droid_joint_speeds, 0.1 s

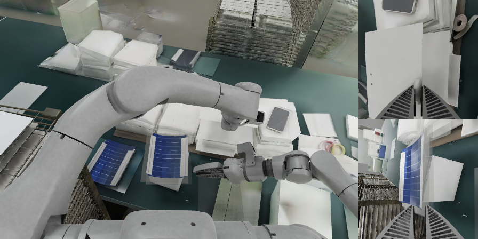R joints -106 -72 7 -114 135 -55 -6, 367 -101 179, 23 84 -49, 0 -51 -86, 19. L joints -29 -21 112 -72 -79 64 -5, 556 -225 247, 56 -11 -82, -81 15 -57, 11. Camera -109 -4 982, 67 -3 -74, -1 -100 3

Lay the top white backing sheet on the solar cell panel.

[-0.51, 0.31, 0.51, -0.11, -0.14, 0.09, 0.06, 0.83, -0.14, 0.29, 0.14, -0.47, 0.21, -0.29, -0.18, 0.96]
